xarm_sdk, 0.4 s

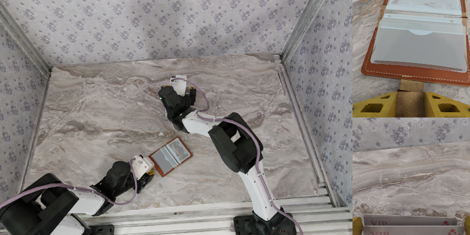R 536 -52 88, 91 -14 -39, -15 -99 0, 84. L 219 85 14, 50 -61 -61, -77 -64 0, 20. Camera -40 -20 913, 47 -1 -88, -6 -100 -2
right.set_servo_cartesian([536.1, -52.4, 88.2, 179.8, -67.0, -8.6])
right.set_gripper_position(768)
left.set_servo_cartesian([219.5, 85.1, 14.0, 179.8, -52.6, -50.3])
left.set_gripper_position(186)

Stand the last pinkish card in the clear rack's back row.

right.set_servo_cartesian([534.0, -47.2, 87.2, 177.4, -67.1, -7.0])
right.set_gripper_position(712)
left.set_servo_cartesian([219.4, 85.1, 14.0, 180.0, -52.6, -50.5])
left.set_gripper_position(156)
